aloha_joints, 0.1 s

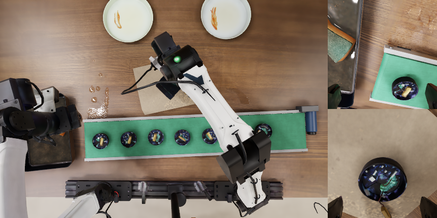R joints 32 137 120 -75 0 -15, 390 -8 53, -3 -2 -100, 72 -69 -1, 78. L joints 18 91 72 -73 -1 1, 255 333 138, -1 0 -100, 31 -95 0, 82. Camera 288 32 749, 1 0 -100, 0 -100 0
[0.313, 1.583, 1.263, -1.273, -0.011, 0.010, 0.87, 0.555, 2.395, 2.095, -1.301, 0.007, -0.258, 0.83]

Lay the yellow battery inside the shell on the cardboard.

[0.313, 1.583, 1.263, -1.273, -0.011, 0.010, 0.88, 0.508, 2.180, 1.889, -1.240, 0.008, -0.338, 0.45]
